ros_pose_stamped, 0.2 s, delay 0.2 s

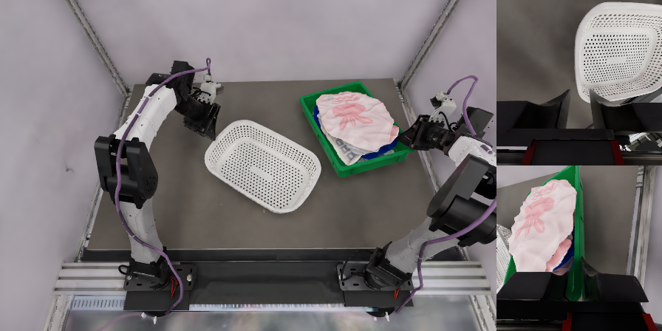R 402 -442 123, 79 31 -54, 15 -94 -32, 13. L 416 175 139, 20 -41 -89, -56 -79 24, 40. Camera -110 18 860, 49 3 -87, 0 -100 -4
right_pose: {position: {x: 0.4024, y: -0.4416, z: 0.1226}, orientation: {x: -0.877, y: 0.007, z: -0.446, w: 0.178}}
right_gripper: {position: 0.0134}
left_pose: {position: {x: 0.4161, y: 0.1748, z: 0.1386}, orientation: {x: 0.933, y: -0.269, z: 0.159, w: 0.176}}
left_gripper: {position: 0.0404}

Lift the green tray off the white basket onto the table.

right_pose: {position: {x: 0.3771, y: -0.4480, z: 0.0460}, orientation: {x: -0.897, y: -0.002, z: -0.408, w: 0.167}}
right_gripper: {position: 0.0000}
left_pose: {position: {x: 0.4160, y: 0.1746, z: 0.1387}, orientation: {x: 0.933, y: -0.269, z: 0.159, w: 0.177}}
left_gripper: {position: 0.0402}
